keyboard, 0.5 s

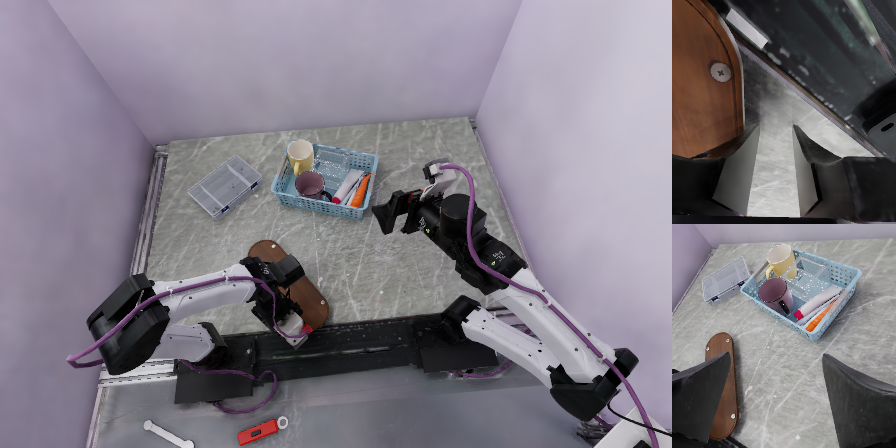R 116 649 399, -51 26 82, 85 30 43, 88. L -175 917 220, 14 97 -22, -68 -7 -73, 34. Camera 940, -1 88 47, 100 2 0

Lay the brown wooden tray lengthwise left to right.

L> d33 w21 q12 j1 x1
